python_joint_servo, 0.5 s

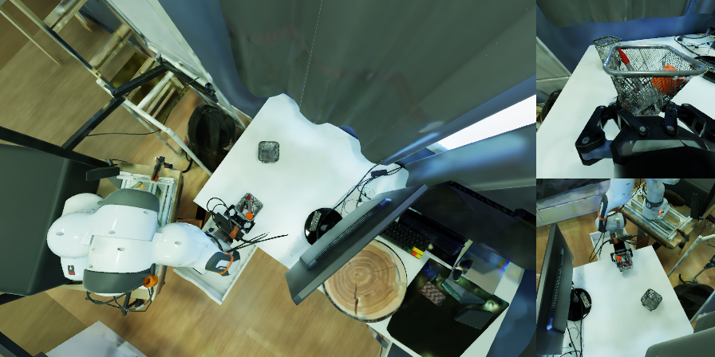R joints 15 35 -16 -144 120 110 11, 450 154 65, 44 77 -46, 85 -52 -6, 75. Camera 543 128 1143, -2 16 -99, 99 13 0
arm.servo_j([0.260, 0.609, -0.272, -2.510, 2.089, 1.926, 0.196])
arm.gripper.move(0.075)

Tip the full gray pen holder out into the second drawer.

arm.servo_j([0.180, 0.561, -0.375, -2.572, 1.891, 1.898, 0.256])
arm.gripper.move(0.034)
